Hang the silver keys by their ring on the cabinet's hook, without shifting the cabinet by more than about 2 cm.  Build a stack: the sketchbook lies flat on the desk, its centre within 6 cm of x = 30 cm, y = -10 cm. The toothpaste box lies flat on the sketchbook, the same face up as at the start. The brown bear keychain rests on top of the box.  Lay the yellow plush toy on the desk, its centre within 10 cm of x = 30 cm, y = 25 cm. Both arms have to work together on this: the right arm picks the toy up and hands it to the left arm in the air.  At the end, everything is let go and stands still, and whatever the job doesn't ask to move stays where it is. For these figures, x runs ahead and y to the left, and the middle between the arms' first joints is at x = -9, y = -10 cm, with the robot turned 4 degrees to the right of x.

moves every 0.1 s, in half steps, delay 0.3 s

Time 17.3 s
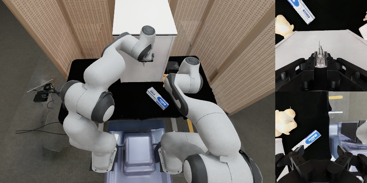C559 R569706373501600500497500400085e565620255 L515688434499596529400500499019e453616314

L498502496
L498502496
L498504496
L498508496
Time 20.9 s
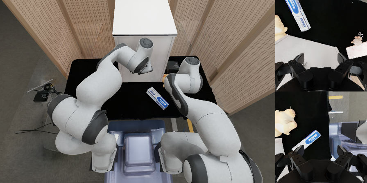C559 R569706373501600500497500400085e565620255 L504693413492597525406501465085e449613295

L438540492501448488500
L438540492501446488500
L440540492503446488500
L440540492503446488500
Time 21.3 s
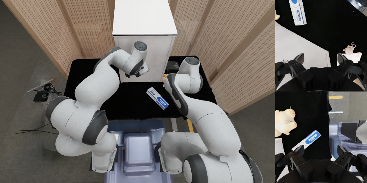C559 R569706373501600500497500400085e565620255 L496700412489597521417503444085e449613294

L442540493503446488500
L440540492501448488500
L442540493501448488500
L442540493501446488500
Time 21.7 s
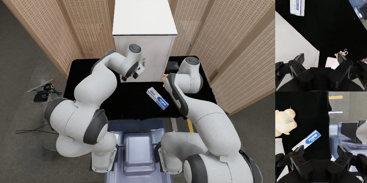C559 R569706373501600500497500400085e565620255 L486707410486597517438505421085e449613294

L442540495503446488500
L444542495503446488500
L444542495503446488500
L444544495501446488500
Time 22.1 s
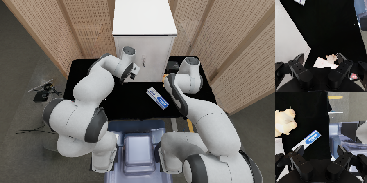C559 R569706373501600500497500400085e565620255 L476713409485598512462506408085e448613294

L444544497501446488500
L444546499501446488500
L446548501501446488500
L446548503501446488500
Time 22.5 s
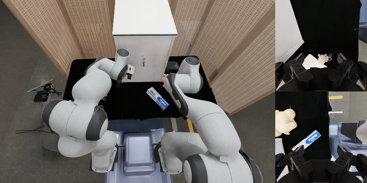C559 R569706373501600500497500400085e565620255 L467719407484598508489507401085e448613294

L448550503501446488500
L448550505501446488500
L448550505503446488500
L447550507503446488500
